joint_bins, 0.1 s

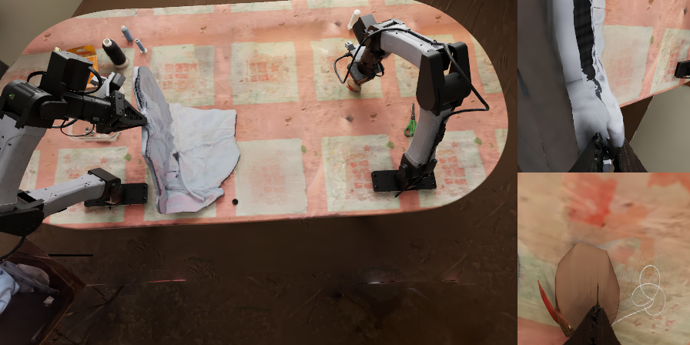R joints 17 116 82 -57 1 -3, 352 -361 33, -2 -2 -100, 33 -94 2, 1. L joints -32 59 78 -81 31 -47, 126 285 295, 7 -65 -76, 10 -75 65, 9. Camera -209 4 1010, 25 0 -97, -5 -100 -1

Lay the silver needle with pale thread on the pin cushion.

128 128 128 128 128 128 1 128 128 128 128 128 128 0
